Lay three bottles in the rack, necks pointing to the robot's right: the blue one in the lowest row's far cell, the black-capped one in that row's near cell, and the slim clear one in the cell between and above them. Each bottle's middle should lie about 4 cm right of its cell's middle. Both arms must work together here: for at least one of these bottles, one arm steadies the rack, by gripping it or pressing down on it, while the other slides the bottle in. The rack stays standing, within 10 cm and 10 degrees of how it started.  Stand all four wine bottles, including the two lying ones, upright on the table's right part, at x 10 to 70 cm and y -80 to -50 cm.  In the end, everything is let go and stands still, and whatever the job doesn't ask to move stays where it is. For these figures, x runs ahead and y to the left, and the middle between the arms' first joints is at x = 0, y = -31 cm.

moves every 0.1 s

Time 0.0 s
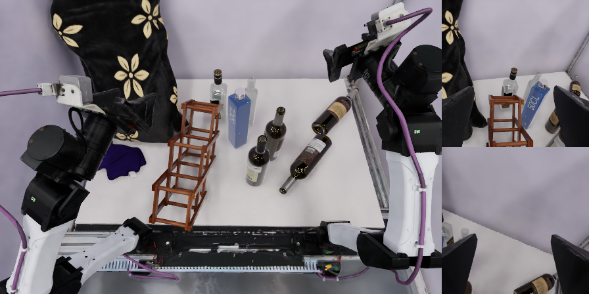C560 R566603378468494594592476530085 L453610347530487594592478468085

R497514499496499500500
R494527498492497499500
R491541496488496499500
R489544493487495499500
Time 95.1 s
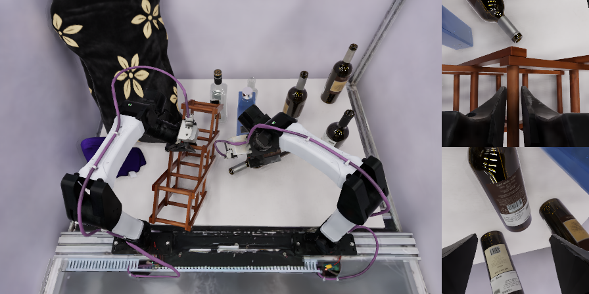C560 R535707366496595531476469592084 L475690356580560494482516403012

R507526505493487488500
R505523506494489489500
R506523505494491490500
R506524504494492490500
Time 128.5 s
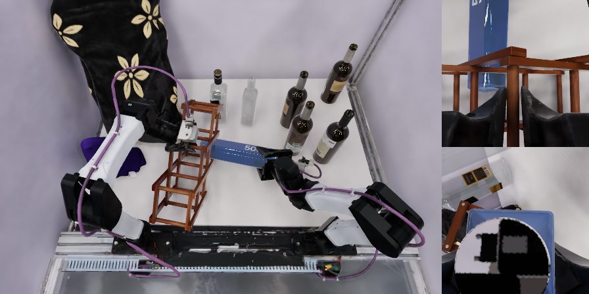C560 R529719368478545587493588453060 L475690356580560494481516403012

R494497505502500501490
R493497505503501501490
R493497506503501501490
R493497505503501502490
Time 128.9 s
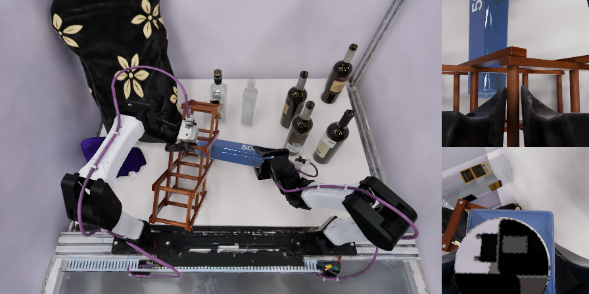C560 R526720369478544587493588454060 L475690356580560494481516403012

R494496505
R495496505
R494496506502500501490
R493496506
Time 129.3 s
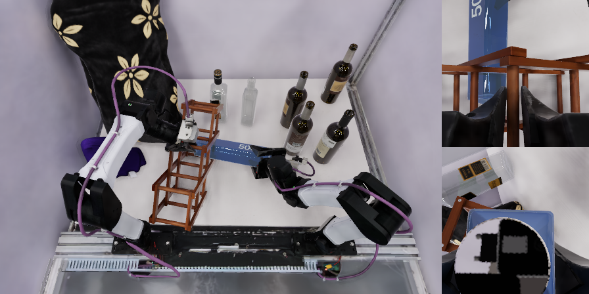C560 R524720370477543587493588454060 L475690356580560494481516403012

R493496506
R492495505503500502490
R493495505503500502490
R494495505503500502490
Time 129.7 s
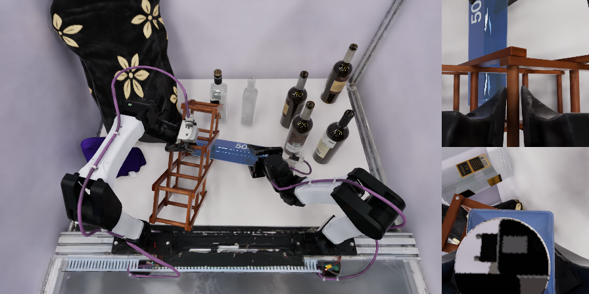C560 R521720371475543587493589454060 L475690356580560494481516403012

R494495505503501502490
R492494505503500502490
R491494505503500502490
R492494506503500502490
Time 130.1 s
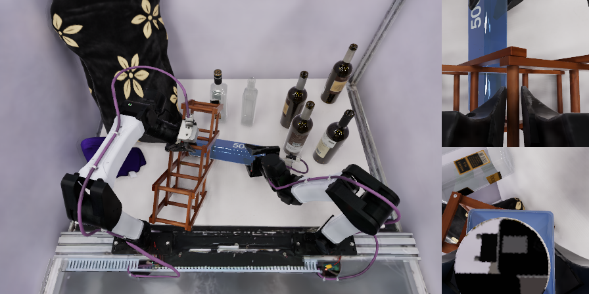C560 R518721372474542587493589455060 L475690356580560494481516403012

R492494506503500502490
R493494505503501503490
R493493505503501502490
R492493504503501502490
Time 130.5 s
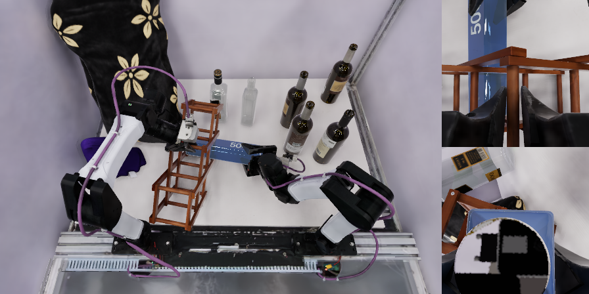C560 R516721373473542587493589455060 L475690356580560494481516403012

R492493505503501502490
R492493505502501502490
R492493505502501503490
R492493504503501503490
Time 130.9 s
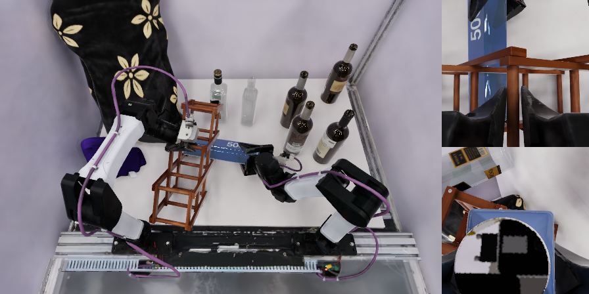C560 R513721373473541587494589455060 L475690356580560494481516403012

R492493504503502502490
R492493504503502502490
R492493504502502502490
R492493504502501502490
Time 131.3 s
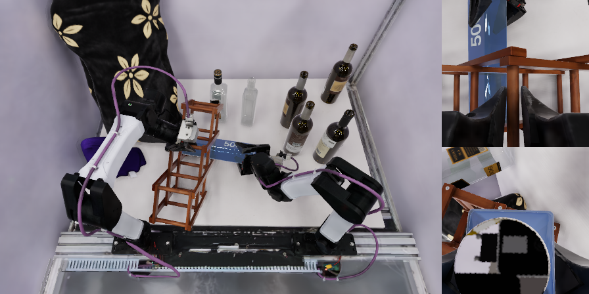C560 R510721374473541587494590456060 L475690356580560495481516403012

R492493504502501502490
R492493504502502502490
R491493504502502502490
R492493504502502502490
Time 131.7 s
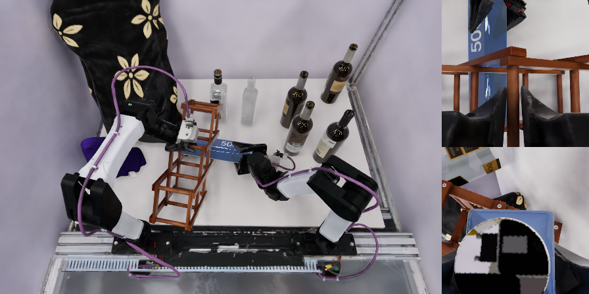C560 R507721375473540587494590457060 L475690356580560495481516403012

R493495504502501503490
R494496503502501503490
R494498503502501503490
R494499503502501503490
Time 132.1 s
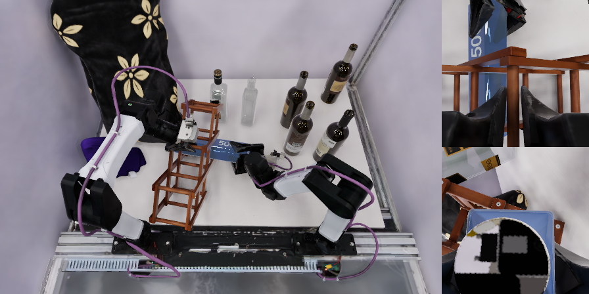C560 R505722375472540588493590457060 L475690356580560495481516403012

R494500503
R494501502
R495502502
R495502502
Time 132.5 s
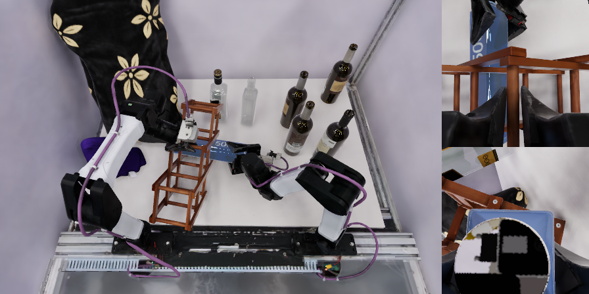C560 R502723376471539587492590457060 L475690356580560495481516403012

R498501502
R499502502
R500504502
R499505502501502501490
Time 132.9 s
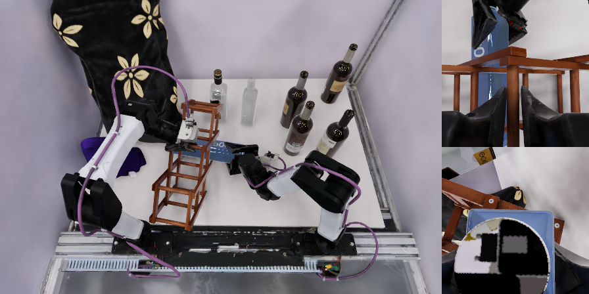C560 R500725376471539588491590457060 L475690356580560495481516403012

R499506502
R499506502
R498504502
R500503501501501500526
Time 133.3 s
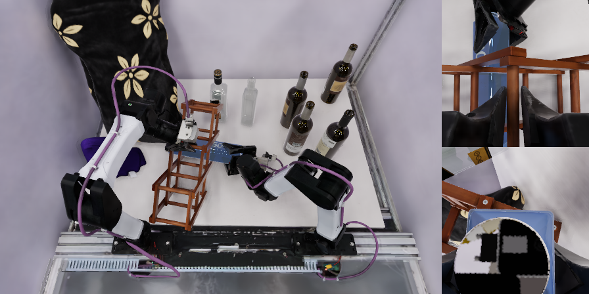C560 R498726377470538588490590458060 L475690356580560495481516403012

R503502500500501499526
R505502500500501499525
R508511497498500494500
R511519494496500490500
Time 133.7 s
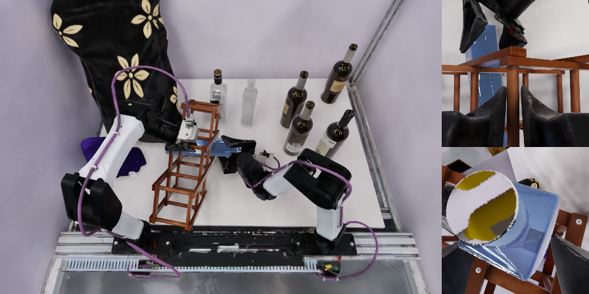C560 R496720378468530590480591462085 L475690356580560495481516403012

R512525493495500488500
R512525493495500488500
R512525493495500488500
R512525493495500488500
R511524493495500489500
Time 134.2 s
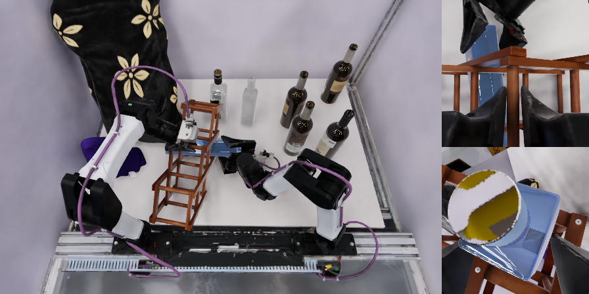C560 R496721378468531590482591462085 L475690356580560495481516403012

R511523493495500490500
R509521494495500491500
R507515496496500494500
R504508499498501496500
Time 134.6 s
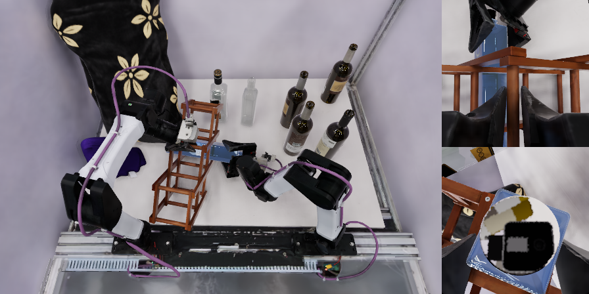C560 R498726376470536588489591459085 L475690356580560495481516403012

R503504500
R501502500
R500502500
hold
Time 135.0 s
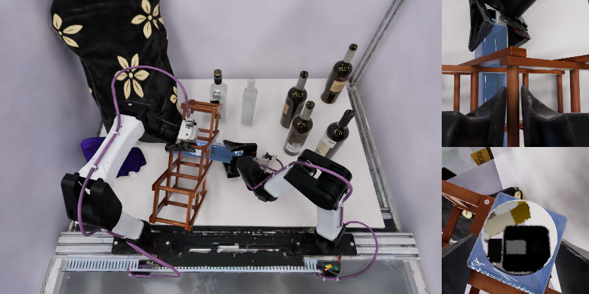C560 R499726376471537588490591459085 L475690356580560495481516403012

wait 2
R506498495499499500500
R514496490
R526495483498498498500
R533494479498497496500
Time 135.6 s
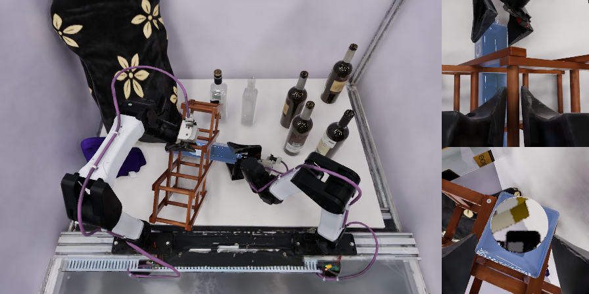C560 R504725373472538588491590458085 L475690356580560495481516403012

R532497480498496495500
R530494479498493490500
R529492478499490484500
R522494482499490485500
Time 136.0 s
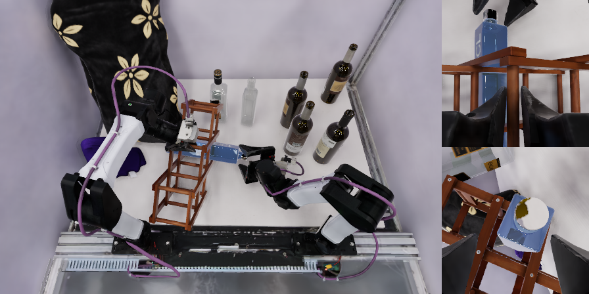C560 R515718368472538588498592460085 L475690356580560495481516403012

R513489488500489483500
R505491493500487479500
R499487500501486476500
R493472508504485478500
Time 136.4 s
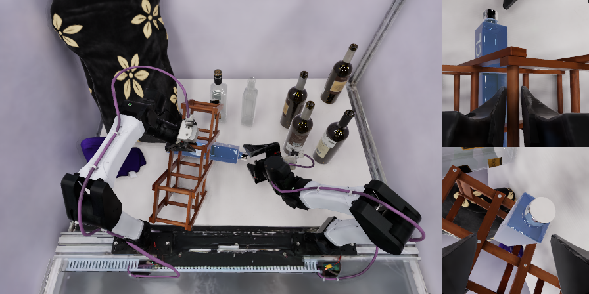C560 R519713366472540587518591463085 L475690356580560495481516403012

R487466515506485479500
R487469516505484478500
R487472518504484478500
R488473519504484478500
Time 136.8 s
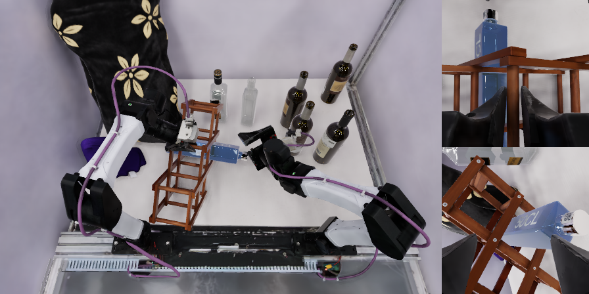C560 R516701372469539587538589473085 L475690356580560495481516403012

R487474520505484478500
R486479521504484477500
R486481522504484476500
R486480524504485477500
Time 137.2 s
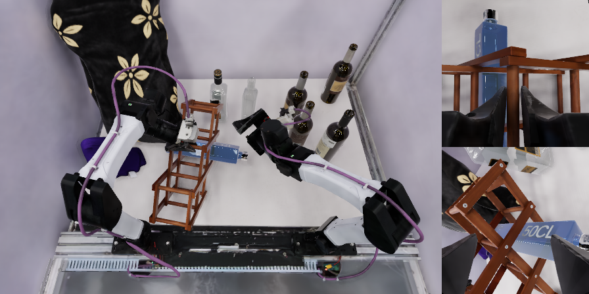C560 R513692379468540586557580484085 L475690356580560495481516403012

R486479524505485477500
R486481525505484478500
R486483525505484478500
R487484526505484478500
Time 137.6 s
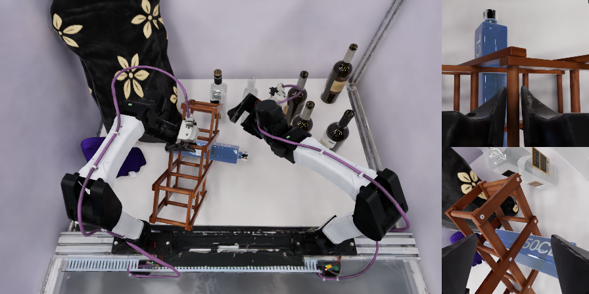C560 R510684387466542584574567497085 L475690356580560495481516403012

R486486526505484478500
R485487526505484479500
R485490526505484479500
R485493526505484479500
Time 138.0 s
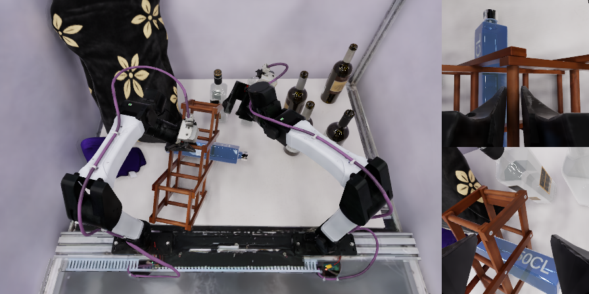C560 R507679395464544583585551510085 L475690356580560495481516403012

R485496526506484479500
R485497526506484479500
R485500526506485479500
R485501526506485479500
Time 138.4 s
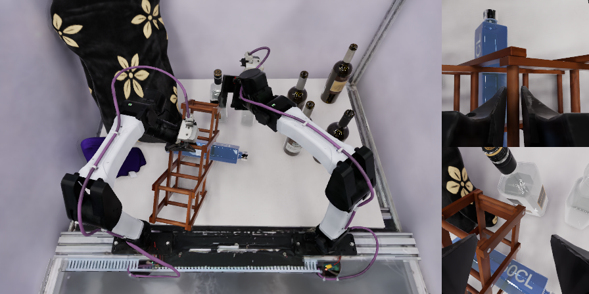C560 R503678402463546581592532524085 L475690356580560495481516403012

R486504526506485480500
R487505524505485481500
R490505518504488486500
R491504516503489488500
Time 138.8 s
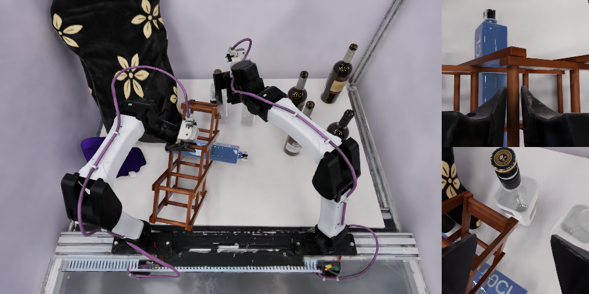C560 R501679408463549579593513535085 L475690356580560495481516403012

R493504515503491491500
R492501516503492493500
R492502516503492494500
R492502512502494496500
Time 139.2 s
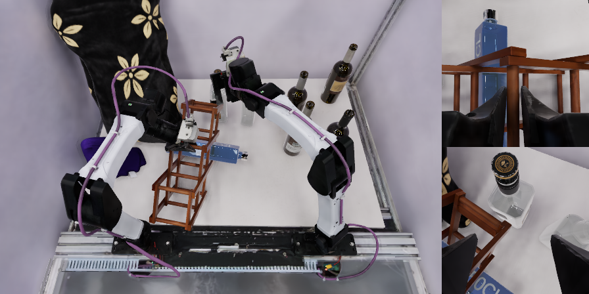C560 R501680411464550578591503540085 L475690356580560495481516403012

R491501513502495498500
R491500513501496499500
R490499514502496500500
R491500512501496501500
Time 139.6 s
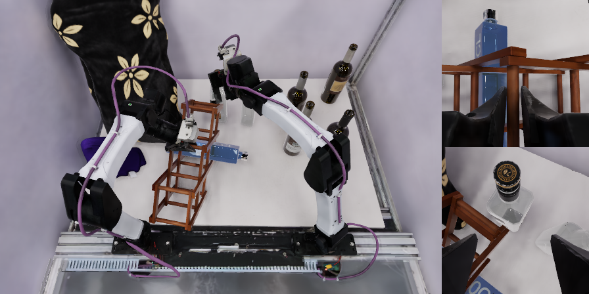C560 R500680413464550578591500542085 L475690356580560495481516403012

R493501509500497502500
R493500508500497502500
R493499507500498503500
R492499507500497503500
